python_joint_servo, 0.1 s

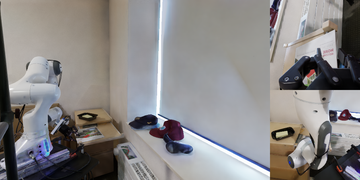R joints 50 49 -4 -125 -52 117 53, 342 103 -21, 20 -86 -46, -54 30 -79, 40. Camera -377 -814 531, 88 45 -13, 46 -89 1
arm.servo_j([0.881, 0.862, -0.071, -2.186, -0.906, 2.044, 0.930])
arm.gripper.move(0.040)

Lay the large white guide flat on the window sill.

arm.servo_j([0.862, 0.892, -0.086, -2.188, -0.934, 2.100, 0.948])
arm.gripper.move(0.041)
